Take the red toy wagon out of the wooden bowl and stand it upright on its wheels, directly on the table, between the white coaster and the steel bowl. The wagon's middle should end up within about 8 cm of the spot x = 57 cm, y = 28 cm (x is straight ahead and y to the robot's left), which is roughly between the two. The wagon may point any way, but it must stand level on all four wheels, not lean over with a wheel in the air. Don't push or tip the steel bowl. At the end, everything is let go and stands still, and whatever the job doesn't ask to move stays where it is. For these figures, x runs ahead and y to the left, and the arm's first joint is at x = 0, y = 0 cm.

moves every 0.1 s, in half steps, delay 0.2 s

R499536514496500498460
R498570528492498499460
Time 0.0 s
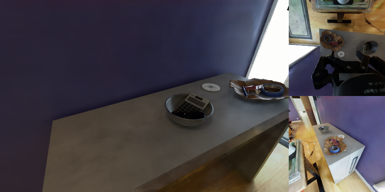C530 R634507398501600503414503449088e691425292

R495618548482498495460
R494652565474496494460
R495674575465494492462
R491684581461494493472
R488684583457494493482
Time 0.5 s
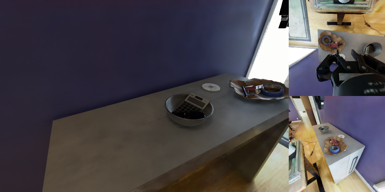C530 R634522401504600495414501448050e686423304

R484684583455494493491
R481682579457494493500
R481682575462496495500
R482662561468496496500
R485644549474498498500
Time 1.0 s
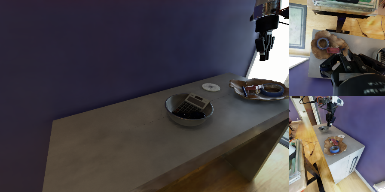C530 R634556411512595470416493446026e668426340

R487608539482498499500
R488578529488498501500
R487540523494500502500
R489514519
R491498515
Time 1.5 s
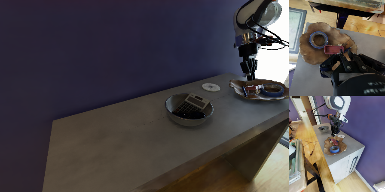C530 R634581417516589457417489446026e657440363

R491492511
R493494509
R496494504
hold
hold
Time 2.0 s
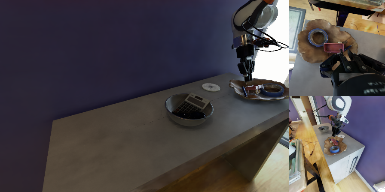C530 R632582419515589457417488446026e656442365

hold
hold
hold
hold
hold
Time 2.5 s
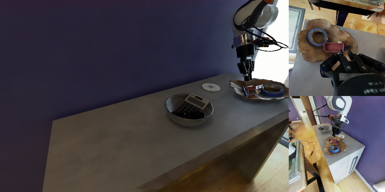C530 R632582419514589457417487446026e656442365

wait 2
R504512494
R507524485
R509536479498500498500
R509544477
R507546480
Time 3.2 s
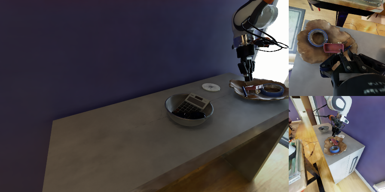C530 R633582418514589456417487447026e656442366

R505546484
R503540488
R501536490
R500528494506500502500
R498524496506500502500
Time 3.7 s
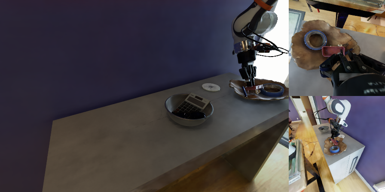C530 R635588414515587453416487447026e655444368

R496520498506500502500
R496516498506500502500
R496516498506500502500
R496514500506500502500
R496514500506500502474
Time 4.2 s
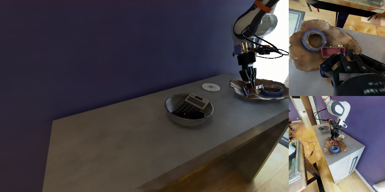C530 R635590413516587453416487447026e655445368

R496512498506500502474
R496508498504500502476
R498504498502500500487
hold
hold
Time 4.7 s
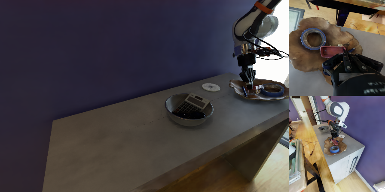C530 R635592413515588455416487447004e655445368

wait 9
R496482498
R494466498
R480444497502502500497
R468424494504504500497
R441416490506510500497
R421412483506514500497
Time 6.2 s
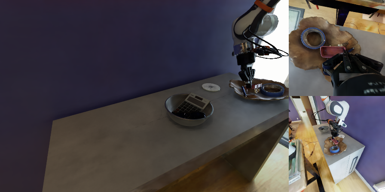C530 R632589414515589457416488447004e654444366

R392420477508518499497
R374430474512522499497
R360444477516526499497
R351456486520528499497
R345468494522530501497
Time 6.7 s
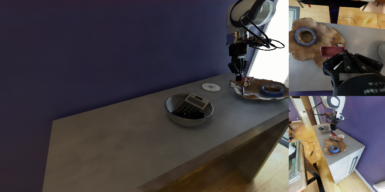C530 R613578413510593465412493454004e653438358

R344476500524532500497
R348484504522532501497
R350492508522532499497
R358504511520530499497
R365514517520526497497
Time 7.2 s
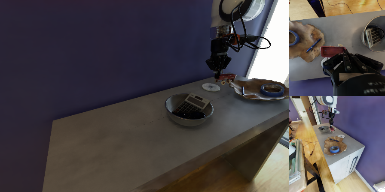C530 R583572409504598480404498471004e646438352

R377526520518522495497
R383532524516518495497
R397544525514516493497
R408552528512514493497
R430564531510510493497
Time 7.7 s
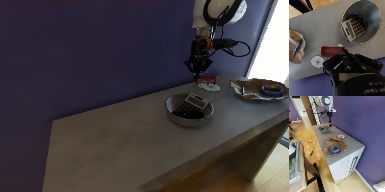C530 R557573407500600491401499486004e636443351

R446574532508506493497
R468578532506502494497
R482578531504500494497
R492570531504500494497
R498562528504500494497
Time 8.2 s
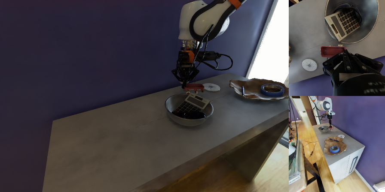C530 R545584406500600495400499492004e626453353

R500550526502500494497
R500542524502498494497
R500532524
R501526522
R501518522
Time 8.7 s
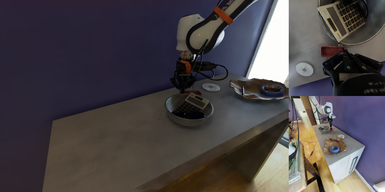C530 R544594407500600495400500492004e623459356

R503512522
R503508522
R503508520
R505508520
R505508520
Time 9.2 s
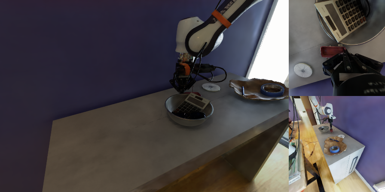C530 R544596408500600495400500492004e622461356

R505508516
R505506510
R504502504
R506502498
R504500498
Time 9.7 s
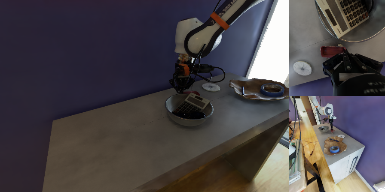C530 R544597410501600497400501491004e621462357

R504500498
hold
hold
hold
hold
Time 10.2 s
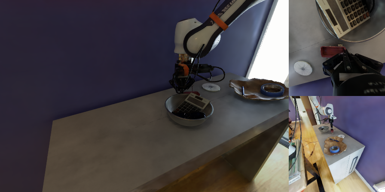C530 R544597410503600496400502491004e621463357

R500498498500500500523
R500498498500500500523
R500498498500500500521
R500498498500500500512
hold
hold
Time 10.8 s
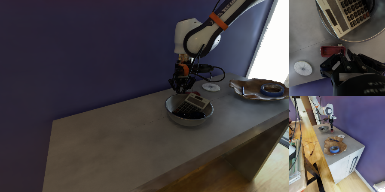C530 R544597410503600496400503492025e621463357

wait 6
R502480500
R502460500
R502432500
R504410500
R506402498
R508404495
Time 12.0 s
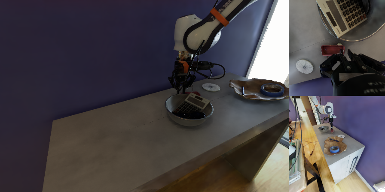C530 R544592411503600496400503491026e622461356

R512422493
R513442491
R515468491
R515488491
R513498491
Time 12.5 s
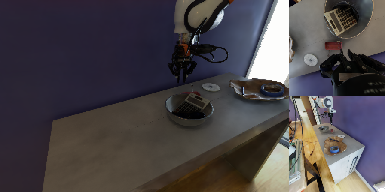C530 R543576411503600496400502492026e626453353

R512502493
R510500495
R504496498
R500496500
R498496502
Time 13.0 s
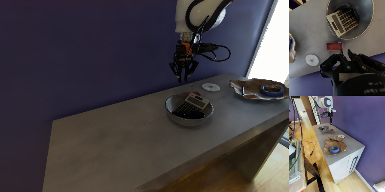C530 R545576410504600495400503492026e627452353

R496498502
R496502502
R496504502
R496504502
R496504502
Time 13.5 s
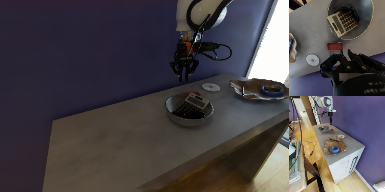C530 R545575410503600495400503492026e628451352

R496502502
R496502502
hold
hold
hold
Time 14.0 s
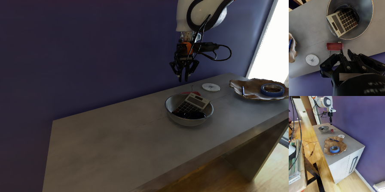C530 R545575410503600496400503492026e628451352

hold
hold
hold
hold
hold
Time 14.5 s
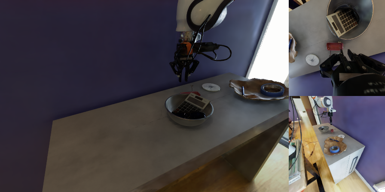C530 R545575410503600496400503492026e628451352

hold
hold
hold
hold
hold
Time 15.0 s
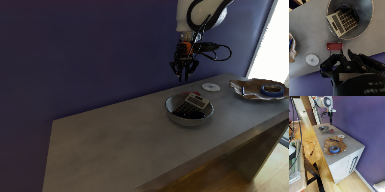C530 R545575410503600496400503492026e628451352

done
